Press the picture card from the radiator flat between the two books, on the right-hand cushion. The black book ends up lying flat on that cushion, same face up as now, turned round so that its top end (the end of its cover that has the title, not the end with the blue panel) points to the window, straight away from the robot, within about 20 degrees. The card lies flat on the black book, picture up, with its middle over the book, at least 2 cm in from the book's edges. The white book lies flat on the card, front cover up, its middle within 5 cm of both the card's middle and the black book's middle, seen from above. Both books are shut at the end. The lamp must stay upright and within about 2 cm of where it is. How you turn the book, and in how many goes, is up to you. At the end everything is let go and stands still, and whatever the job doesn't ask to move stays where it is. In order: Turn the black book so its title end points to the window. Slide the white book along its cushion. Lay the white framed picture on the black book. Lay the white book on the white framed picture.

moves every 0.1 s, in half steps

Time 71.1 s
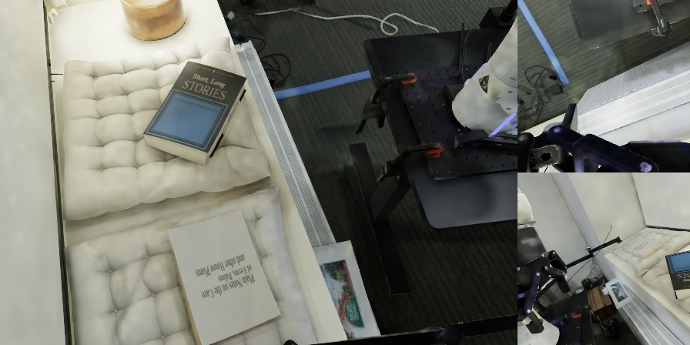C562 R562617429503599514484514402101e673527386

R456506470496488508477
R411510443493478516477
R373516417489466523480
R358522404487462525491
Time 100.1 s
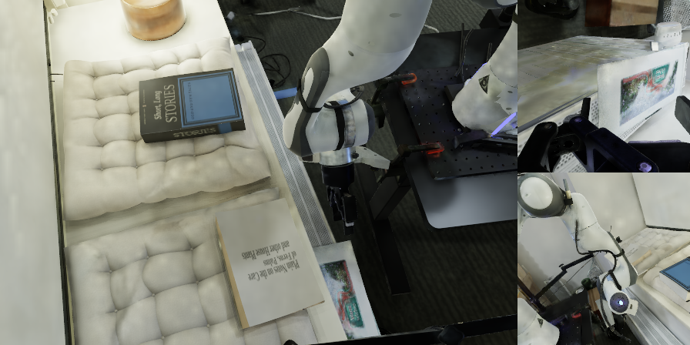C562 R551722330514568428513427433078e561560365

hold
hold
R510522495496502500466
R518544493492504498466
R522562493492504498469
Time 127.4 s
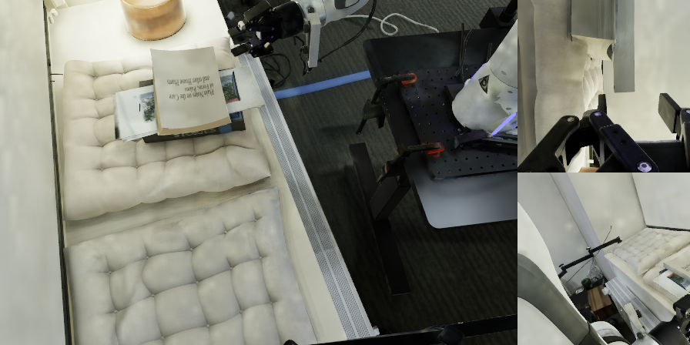C562 R484656419410504456497400498051e580541422

R530452498494504506500
R518462495494502506500
R514470495494502506500
R512472497494500506500
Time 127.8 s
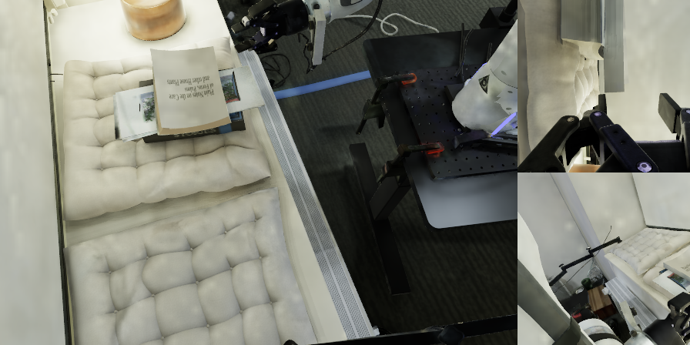C562 R485653419410503457497400499051e582539421

R512474497496500506500
R508480502
R506488504
R504494502
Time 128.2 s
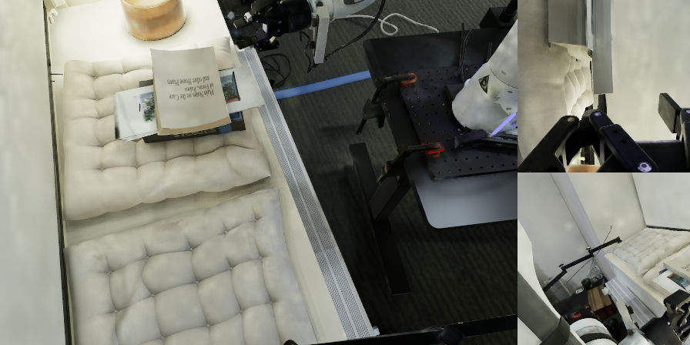C562 R486650419409500458500400500051e583537421

hold
hold
R500504498
R498504498
R498504498
R498504498
R498504498
R498504498
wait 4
R498504502
R498504502
R498502502
R498502502
R498502502
hold
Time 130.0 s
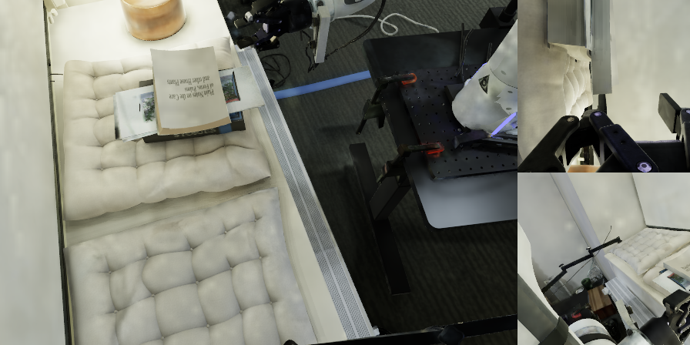C562 R487650419410500457500400500051e584537421

hold
hold
hold
hold
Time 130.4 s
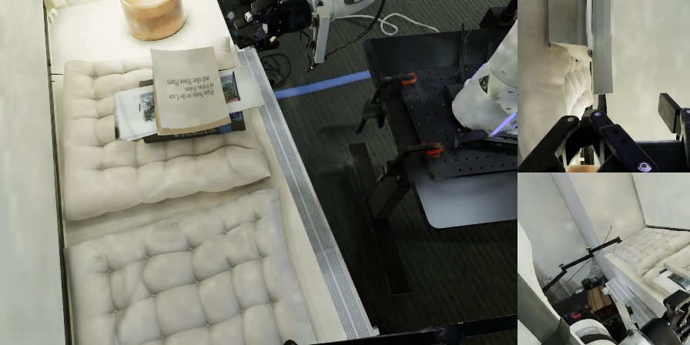C562 R487650419410500457500400500051e583538421

done
